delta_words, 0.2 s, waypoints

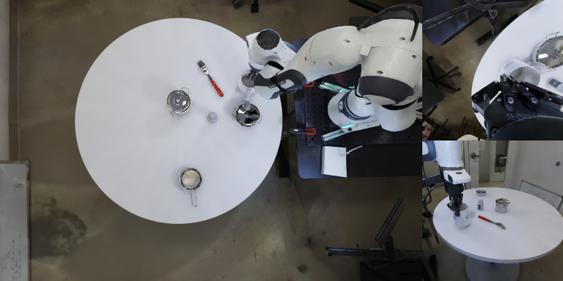R 174 1327 381, 1 100 -1, -47 -1 -88, 6. Camera 1430, 0 100 7, 100 0 0

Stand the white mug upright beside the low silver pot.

R left 8 down 8 away 9 tipaway 1 close 6
